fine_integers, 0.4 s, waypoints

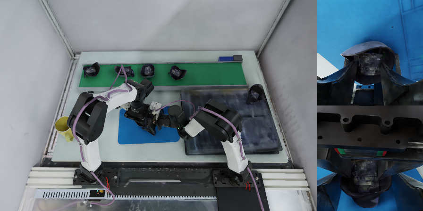R 273 94 30, 29 93 -25, 96 -29 1, 76. L 270 99 44, -1 5 -100, 94 -33 -3, 39. Camera -173 9 950, 50 2 -86, 1 -100 -2
27297,9375,3016,-16312,-12161,-12772,7562,26993,9921,4377,-25246,-17857,-327,3884

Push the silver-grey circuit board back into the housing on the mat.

27137,9228,2640,-16476,-12184,-12546,6198,26990,9948,4068,-25239,-17836,-421,5692
